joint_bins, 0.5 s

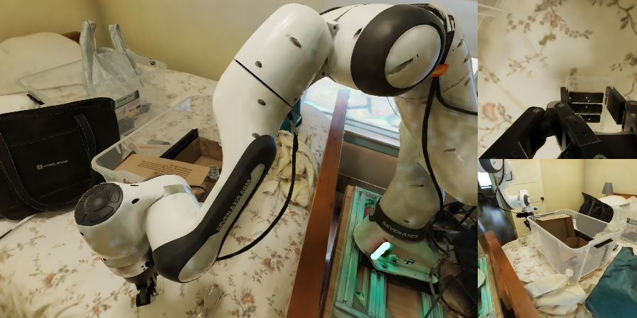R joints 27 41 15 -103 -24 136 18, 494 392 101, 4 -14 -99, -64 76 -13, 41. Camera 211 571 716, 32 -72 -62, -89 -45 5

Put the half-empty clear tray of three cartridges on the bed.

131 141 124 132 125 136 131 8
